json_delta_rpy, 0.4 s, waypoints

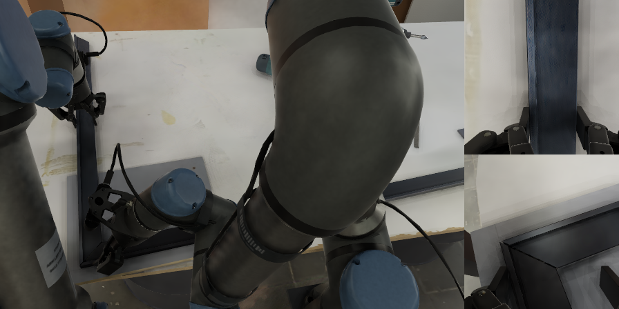R 234 141 20, 15 55 -82, 96 -27 -1, 88. L 593 196 19, 7 0 -100, 8 -100 1, 45. Camera -112 -4 763, 58 -18 -79, -19 -98 9

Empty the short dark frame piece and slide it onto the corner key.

{"right": {"position": {"x": 0.3, "y": -0.2, "z": 0.0}}, "left": {"position": {"x": -8.6, "y": -1.9, "z": 0.6}, "rotation": {"roll": 0.0, "pitch": 0.1, "yaw": -0.1}, "grip": 0.05}}
